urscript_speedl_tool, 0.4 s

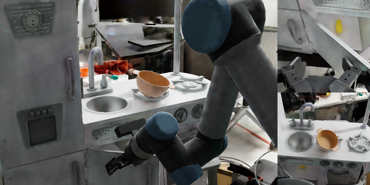R -52 682 1138, -40 74 54, 81 0 59, 85. Camera 835, 0 36 93, 100 0 0

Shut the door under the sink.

speedl(in_tool([0.021, 0.046, 0.019, 0.21, 0.01, -0.24]), a=5)
rq_move(0)
